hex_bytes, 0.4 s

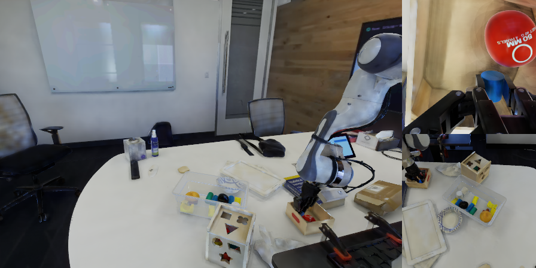R 461 638 749, -14 99 4, -91 -11 -40, 27. Camera 669, 1 34 94, 100 -2 0

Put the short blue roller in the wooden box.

8057F97FE80880080B889
